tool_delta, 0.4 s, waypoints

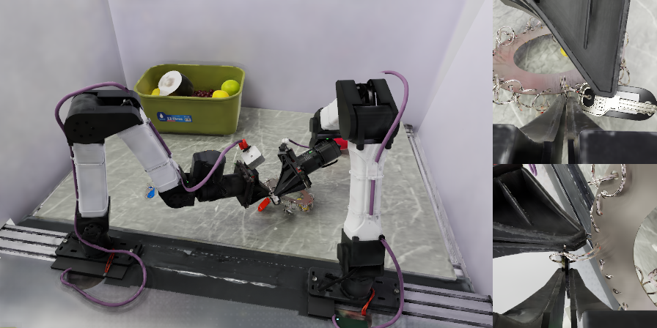R 81 609 648, -86 43 -27, 43 90 6, 4. L 54 616 656, 89 20 41, 41 -1 -91, 2. Camera 705, 0 62 78, 100 0 0

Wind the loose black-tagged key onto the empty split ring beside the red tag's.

R503501498500500500496 L498499500500499500498
